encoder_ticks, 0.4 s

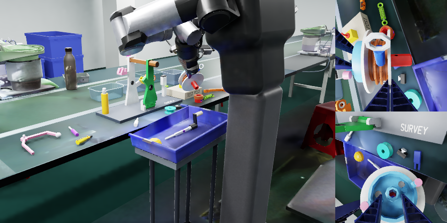R joints -70 -64 65 -87 60 -72 109, 347 -123 170, -18 55 -81, 10 -81 -58, 30. L joints -64 46 -71 -135 35 66 97, 286 -63 163, 30 -56 -77, -82 27 -51, 4. Camera -569 1004 473, 64 -69 -33, -73 -68 1
1256,1318,2784,1061,2728,1231,3294,30,1320,2566,1236,509,2441,2803,3147,4

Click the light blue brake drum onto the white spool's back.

1254,1317,2783,1063,2728,1230,3293,30,1318,2569,1237,511,2453,2801,3156,0
